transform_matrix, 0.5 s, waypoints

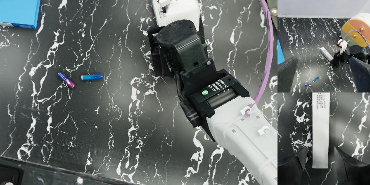R 343 -35 38, 63 29 -72, 44 -90 2, 50. L 246 225 395, 92 -38 -14, -31 -88 35, 92. Camera 143 -9 767, 13 3 -99, 22 -98 0
right matrix: 0.644 0.440 0.626 0.343 0.330 -0.898 0.291 -0.035 0.690 0.019 -0.723 0.038; gripper: 0.050
left matrix: 0.257 -0.309 0.916 0.246 0.281 -0.883 -0.376 0.225 0.925 0.354 -0.140 0.395; gripper: 0.092

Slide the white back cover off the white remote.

right matrix: 0.649 0.424 0.632 0.339 0.305 -0.906 0.294 -0.036 0.697 0.002 -0.717 0.024; gripper: 0.048
left matrix: 0.256 -0.309 0.916 0.246 0.281 -0.883 -0.376 0.225 0.925 0.354 -0.140 0.395
